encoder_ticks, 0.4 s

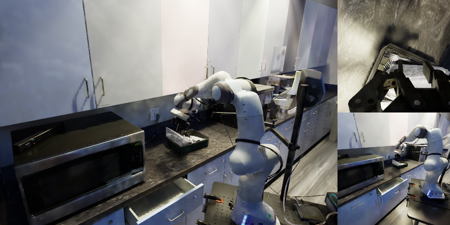R joints -47 19 0 -106 12 135 47, 485 -473 390, 24 -2 -97, 94 -23 24, 41. Camera 111 872 999, 30 -90 -32, -95 -32 0
1515,2261,2049,842,2185,3582,2588,41

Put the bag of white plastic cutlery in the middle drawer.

1470,2283,2088,839,2143,3649,2258,58
